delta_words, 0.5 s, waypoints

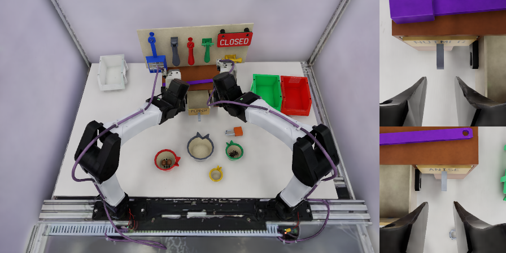R 106 784 573, -5 59 81, 100 0 7, 34. L -85 828 573, -3 64 76, 100 -1 5, 35. Camera 957, -2 87 49, 100 3 0

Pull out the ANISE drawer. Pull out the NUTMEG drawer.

R right 1 down 39 away 7 tipnear 3 cw 1 open 1 L left 1 up 1 ccw 1 close 1
